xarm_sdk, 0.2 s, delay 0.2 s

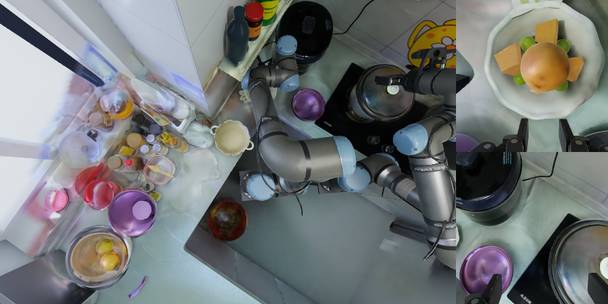R 378 -272 428, 48 0 -88, 0 -100 0, 88. L 534 77 131, 1 -3 -100, 97 23 0, 35. Camera 79 353 1202, 10 -1 -100, -9 -100 0
right.set_servo_cartesian([378.1, -272.2, 428.1, 179.7, -28.4, 0.4])
right.set_gripper_position(850)
left.set_servo_cartesian([533.7, 76.8, 130.5, 179.9, 1.9, 103.4])
left.set_gripper_position(338)

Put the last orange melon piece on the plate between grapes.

left.set_servo_cartesian([535.0, 74.6, 132.1, 180.1, 0.3, 103.3])
left.set_gripper_position(332)
